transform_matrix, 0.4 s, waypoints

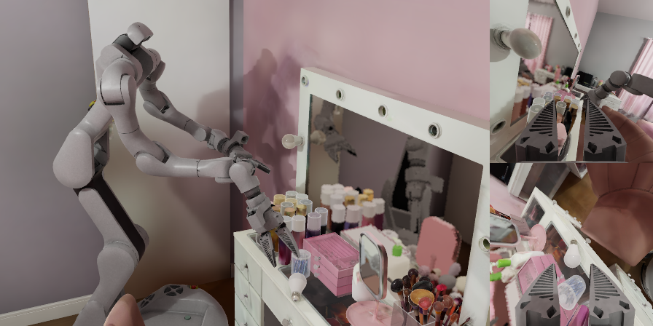R 574 -297 108, 47 -24 -85, -85 15 -51, 83. L 456 77 287, 64 -76 -13, -70 -64 30, 75. Camera 591 -1830 1013, -10 93 -34, 99 10 0
right matrix: -0.246 -0.846 0.473 0.574 -0.960 0.148 -0.236 -0.297 0.130 -0.512 -0.849 0.108; gripper: 0.083
left matrix: 0.312 -0.705 0.637 0.456 0.104 -0.641 -0.760 0.077 0.944 0.303 -0.127 0.287; gripper: 0.075

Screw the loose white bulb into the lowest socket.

right matrix: -0.298 -0.840 0.453 0.586 -0.951 0.221 -0.216 -0.297 0.081 -0.495 -0.865 0.098; gripper: 0.077
left matrix: 0.312 -0.704 0.638 0.456 0.105 -0.641 -0.760 0.077 0.944 0.304 -0.126 0.286; gripper: 0.074
